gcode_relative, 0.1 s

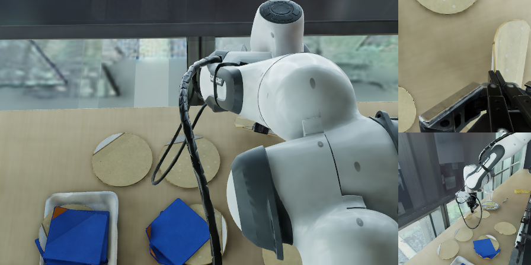R 705 52 100, 0 0 -100, 96 -26 0, 3. Camera -10 190 1211, 53 0 -85, -1 -100 0

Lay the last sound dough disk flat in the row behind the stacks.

G91 G1 X-0.3 Y0.1 Z0.1
